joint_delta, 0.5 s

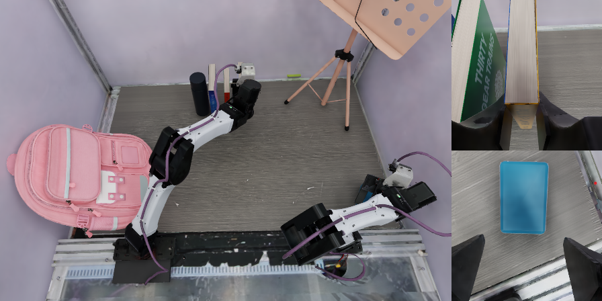R joints -71 45 28 -42 -27 -37, 115 -458 86, 57 -29 -77, -44 -90 0, 85. L joints -42 133 111 -1 -40 -13, 535 -41 172, 95 1 -30, -1 -100 -3, 20. Camera -188 6 964, 51 2 -86, -2 -100 -4

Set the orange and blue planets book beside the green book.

R500500500500500500501 L505524473567505501480
